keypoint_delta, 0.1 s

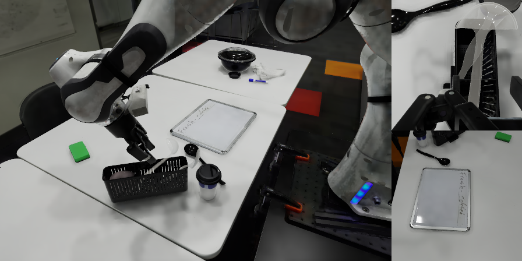R -134 488 556, 50 86 8, 19 -2 -98, 59. Camera 655, 0 59 81, 100 0 0

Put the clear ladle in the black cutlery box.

R476446497495499523502501483
